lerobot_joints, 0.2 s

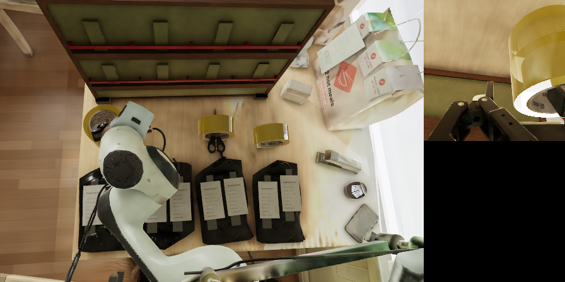R joints 32 88 64 -100 -110 147 29, 721 73 85, 51 25 -82, -44 90 0, 65. Camera 469 -108 899, 28 -9 -96, 14 -98 13
{"j1.pos": 31.9, "j2.pos": 88.3, "j3.pos": 64.1, "j4.pos": -99.7, "j5.pos": -110.2, "j6.pos": 147.5, "j7.pos": 29.1, "grip.pos": 74}

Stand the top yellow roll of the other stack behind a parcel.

{"j1.pos": 31.8, "j2.pos": 87.8, "j3.pos": 64.1, "j4.pos": -100.2, "j5.pos": -110.6, "j6.pos": 147.1, "j7.pos": 29.7, "grip.pos": 74}
